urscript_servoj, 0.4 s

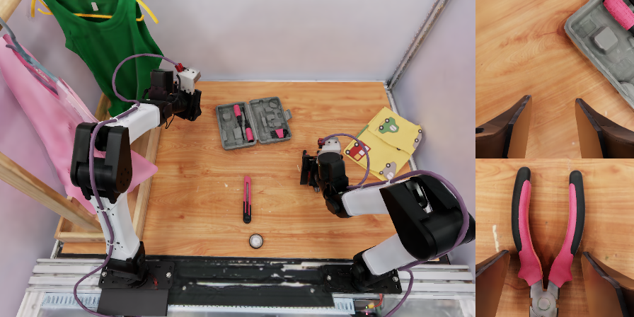R joints 21 90 21 35 16 10, 331 -219 19, 83 3 -55, 3 -100 0, 69. L joints -8 115 80 -4 18 13, 521 187 104, 70 -40 -59, -49 -87 1, 41. Camera -118 11 854, 51 3 -86, 2 -100 -2
servoj([0.3712, 1.5673, 0.3655, 0.6024, 0.2810, 0.1821]) # right
rq_move(56) # right
servoj([-0.1482, 2.0032, 1.4039, -0.0617, 0.3095, 0.2229]) # left
rq_move(136) # left

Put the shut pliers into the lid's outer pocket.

servoj([0.3749, 1.5818, 0.3596, 0.5867, 0.2939, 0.2036]) # right
rq_move(208) # right
rq_move(135) # left
